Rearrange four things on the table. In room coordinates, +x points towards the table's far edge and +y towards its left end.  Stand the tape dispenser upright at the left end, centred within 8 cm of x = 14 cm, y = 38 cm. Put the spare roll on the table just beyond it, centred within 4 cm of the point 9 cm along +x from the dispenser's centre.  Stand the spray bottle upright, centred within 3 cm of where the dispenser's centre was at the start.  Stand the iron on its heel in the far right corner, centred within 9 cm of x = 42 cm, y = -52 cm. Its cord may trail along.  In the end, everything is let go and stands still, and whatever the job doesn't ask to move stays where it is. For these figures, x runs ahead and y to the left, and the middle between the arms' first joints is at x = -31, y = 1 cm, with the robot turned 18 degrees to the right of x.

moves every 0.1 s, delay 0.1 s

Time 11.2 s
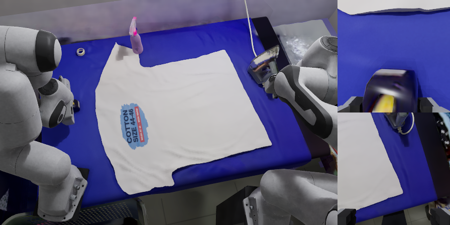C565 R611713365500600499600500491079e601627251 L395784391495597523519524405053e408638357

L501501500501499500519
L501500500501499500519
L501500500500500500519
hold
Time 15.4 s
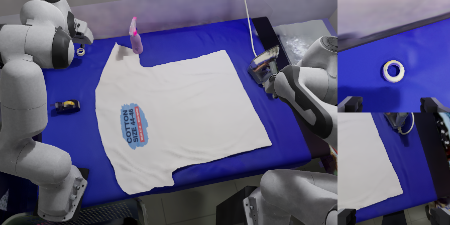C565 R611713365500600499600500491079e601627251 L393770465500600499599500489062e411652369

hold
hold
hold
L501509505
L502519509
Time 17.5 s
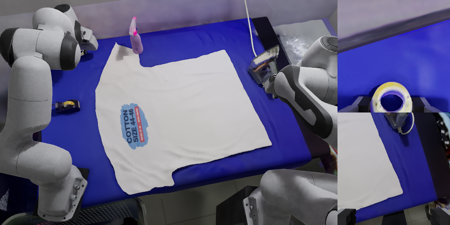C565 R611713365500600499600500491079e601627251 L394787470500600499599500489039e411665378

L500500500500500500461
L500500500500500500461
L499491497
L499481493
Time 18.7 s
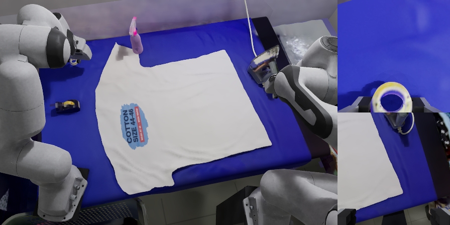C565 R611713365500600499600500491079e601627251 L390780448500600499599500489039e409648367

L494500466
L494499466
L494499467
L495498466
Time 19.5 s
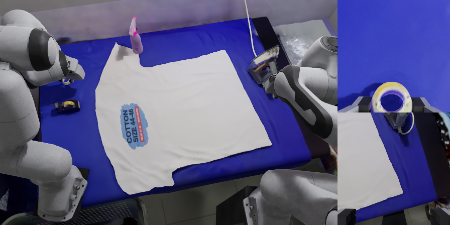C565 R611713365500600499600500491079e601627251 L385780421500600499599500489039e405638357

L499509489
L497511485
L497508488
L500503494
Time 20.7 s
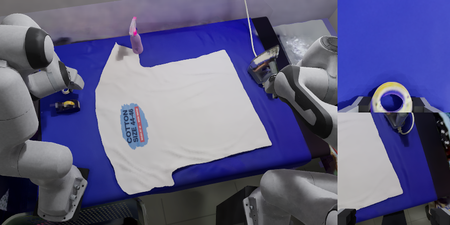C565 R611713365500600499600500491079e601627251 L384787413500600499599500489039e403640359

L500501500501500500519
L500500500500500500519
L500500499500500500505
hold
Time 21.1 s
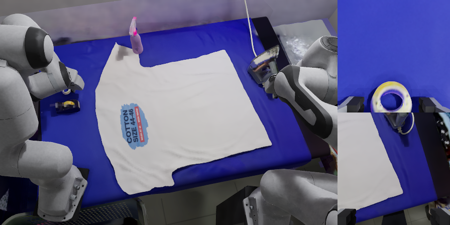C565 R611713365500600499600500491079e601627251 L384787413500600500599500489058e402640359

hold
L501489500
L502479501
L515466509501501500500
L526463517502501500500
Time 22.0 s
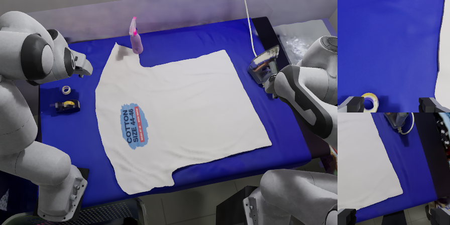C565 R611713365500600499600500491079e601627251 L399767424501600507599500488058e408631346

L534465524504501500500
L534466523504501500500
L533465524504500500500
L532465523504500500500
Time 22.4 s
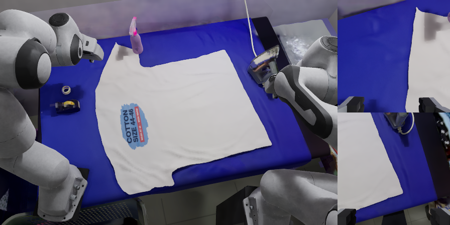C565 R611713365500600499600500491079e601627251 L413752434502599514599500487058e409627339

L529469521503500500500
L526474520503500500500
L525481518503500500500
L526485518503500500500
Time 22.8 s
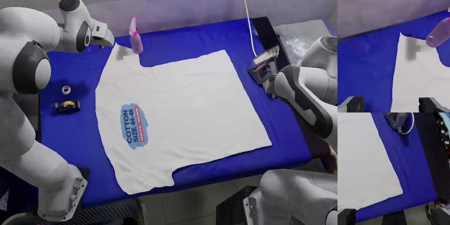C565 R611713365500600499600500491079e601627251 L426739443503598520599500486058e411627337

L527493519502500500495
L528497522502500500495
L528500521502500500500
L528500521503500500500
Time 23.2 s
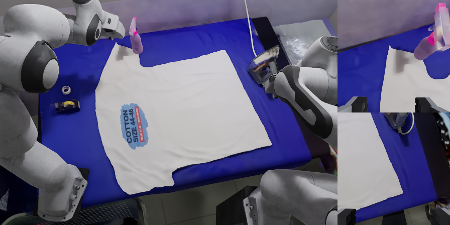C565 R611713365500600499600500491079e601627251 L437736451504597524599500485050e415629341

L528499521503500500500
L527500522503500500500
L528501522503500500500
L525501520503500500500
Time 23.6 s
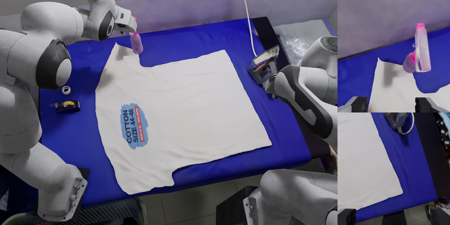C565 R611713365500600499600500491079e601627251 L449736460505596528599500485050e420633346

L522500517
L516500513502500500500
L513499511
L511500509
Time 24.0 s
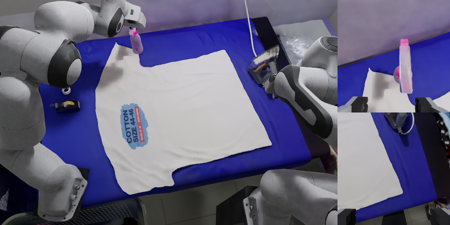C565 R611713365500600499600500491079e601627251 L457736466505595531599499484050e424637351

L509500508501500501500
L507500506
L505500505
L505500505501499500500
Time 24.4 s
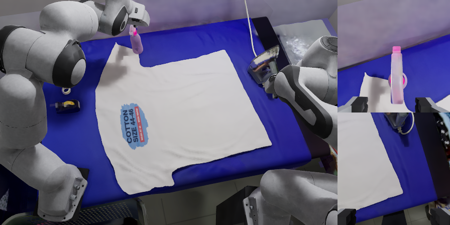C565 R611713365500600499600500491079e601627251 L461736469505595532599500484050e426639352

L504500505
L505500504
L505500504
L502500503
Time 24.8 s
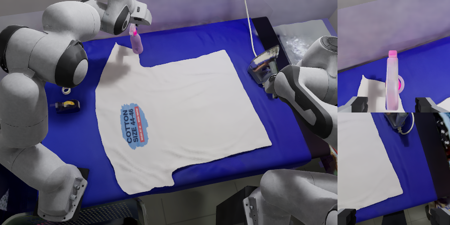C565 R611713365500600499600500491079e601627251 L463736471506594533599500484050e427640353

hold
hold
hold
L500510503
L500519506501499500500
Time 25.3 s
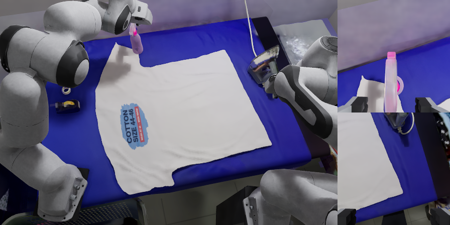C565 R611713365500600499600500491079e601627251 L464736471505594533599500484050e427641354

L501517506
L501514506
L501509504
L501512505
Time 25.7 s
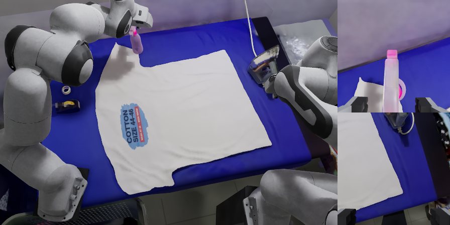C565 R611713365500600499600500491079e601627251 L464743473505594534599500485050e429644357

L502513505
L502509505
L500504503
L500504502
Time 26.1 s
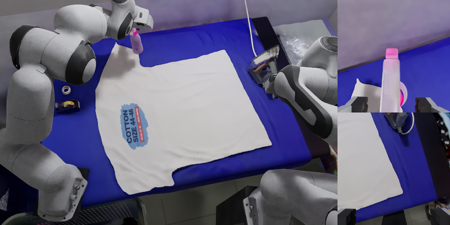C565 R611713365500600499600500491079e601627251 L464747475505594534599500485050e430647359

L501505502
L501508503
L501508504
L501505503
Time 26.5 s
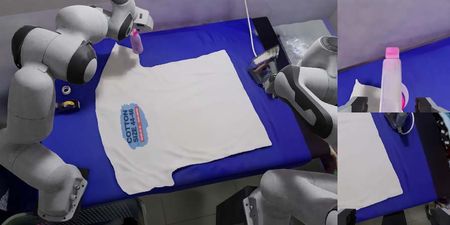C565 R611713365500600499600500491079e601627251 L464749475505594534599500485050e430648360

L501502502500500500460
L501500501500500500460
L500500501500500500462
L500501500500500500481
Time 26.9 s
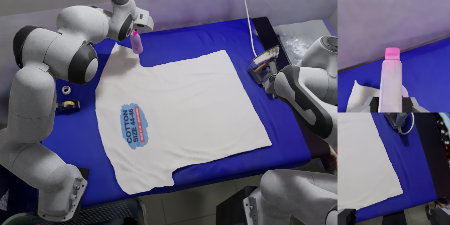C565 R611713365500600499600500491079e601627251 L464750476505594534599500485019e430649361

L500501500500500500482
L500501500500500500482
L496490500
L493480500
L481475498
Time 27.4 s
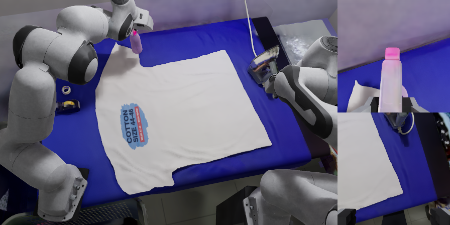C565 R611713365500600499600500491079e601627251 L463749476504594534599500486018e429648361

L472478496
L464491495
L465497495
L469500495
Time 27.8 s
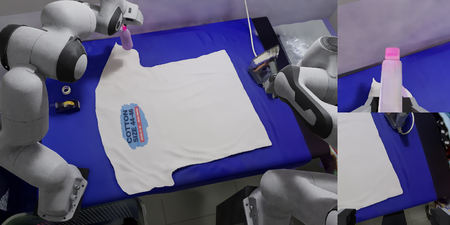C565 R611713365500600499600500491079e601627251 L451742475504594533599501486018e424643358

L468498495500500498490
L466497496
L466497496
L467498495
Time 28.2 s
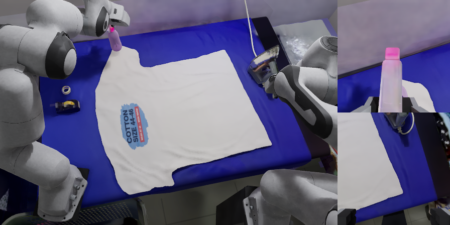C565 R611713365500600499600500491079e601627251 L437742473505594533599500486018e418640357

L469499495
L468498495
L467498496
L467497496500501498490
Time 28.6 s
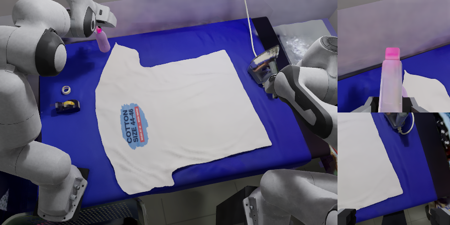C565 R611713365500600499600500491079e601627251 L423742472505594533599500486018e412638356

L468498496
L467498496
L468498495
L469498496
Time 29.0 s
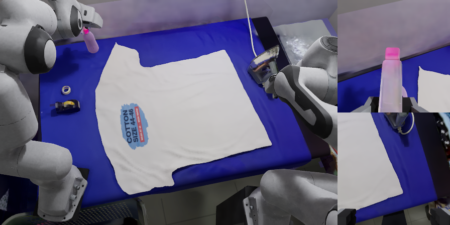C565 R611713365500600499600500491079e601627251 L408742470506594532599498486018e406636355

L467497496
L467498496
L468498495
L468498496
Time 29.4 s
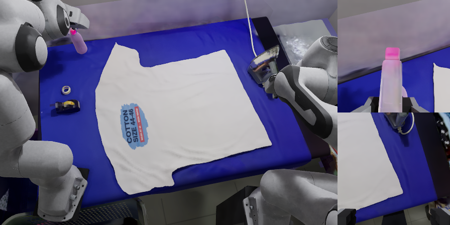C565 R611713365500600499600500491079e601627251 L394742469506594533599498486018e401636354

L467497496500500498490
L468497496
L467497497
L468498497
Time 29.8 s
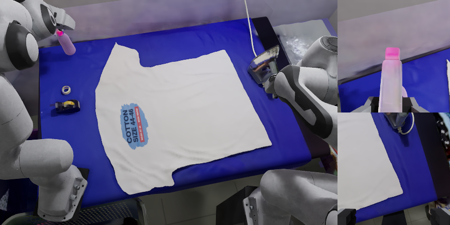C565 R611713365500600499600500491079e601627251 L379742467507594533599497486018e395635353

L469498497
L467499497
L467499498
L469499499
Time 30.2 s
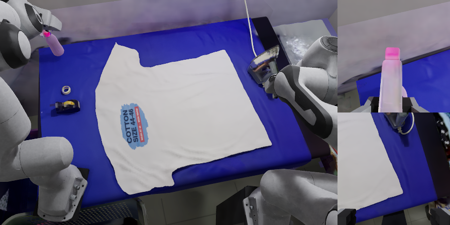C565 R611713365500600499600500491079e601627251 L365742465507594533599497486018e391636353

L483499500
L490504500
L492508500
L485511499
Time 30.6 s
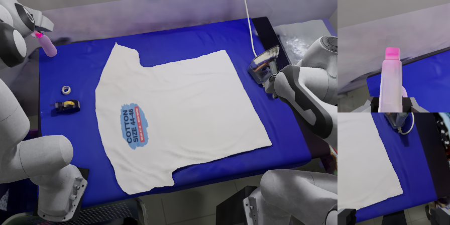C565 R611713365500600499600500491079e601627251 L358743464508594532599496486018e387637354

L487507500
L496501501
L499502501
L497504501
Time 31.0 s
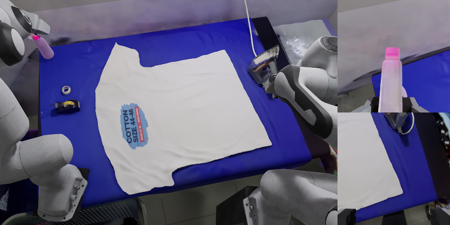C565 R611713365500600499600500491079e601627251 L353746464508594532599497486018e385639355

L496506500
L496505501
L498504501
L498503501
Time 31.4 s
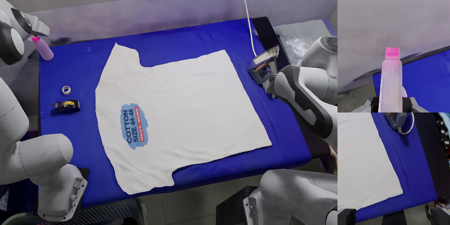C565 R611713365500600499600500491079e601627251 L352749464508594532599497486018e384640356

L499503501
L500501501501500499536
L501501500501500499536
L500501500500501500534
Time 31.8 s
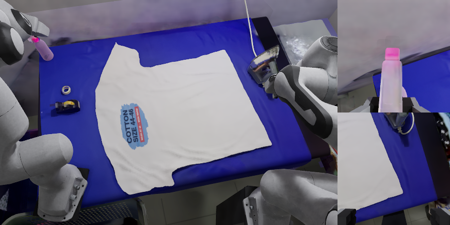C565 R611713365500600499600500491079e601627251 L351750464508594533599496486030e384640357

L501500500500501500512
hold
hold
hold
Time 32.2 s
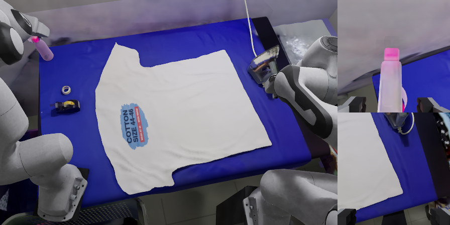C565 R611713365500600499600500491079e601627251 L352750464509594533599496486054e383640357

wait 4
L499491497
L498482494
L499469484
L501463477
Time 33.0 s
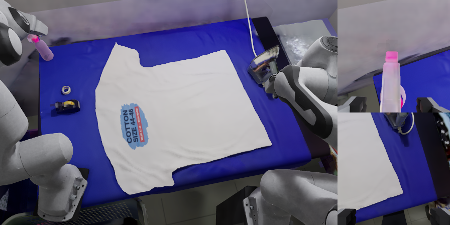C565 R611713365500600499600500491079e601627251 L351745463509594533599496485053e384638354

L504464474
L505467475
L503481483
L501491490
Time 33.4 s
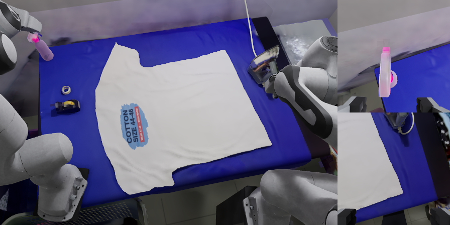C565 R611713365500600499600500491079e601627251 L353731453509594533599496485053e388629342

L500499497
hold
hold
hold
R502500502e500499501
